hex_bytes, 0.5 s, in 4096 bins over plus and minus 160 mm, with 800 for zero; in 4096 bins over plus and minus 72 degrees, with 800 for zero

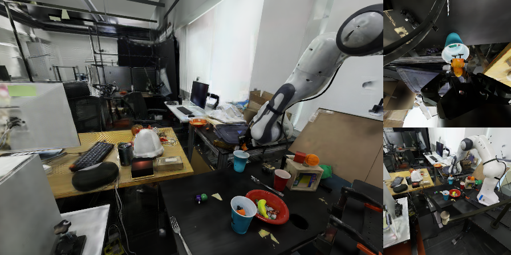R 328 421 828, -14 86 49, -97 0 -26, 29. Camera 602, 1 36 93, 100 -4 0

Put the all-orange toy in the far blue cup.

81880081F800806804FF9
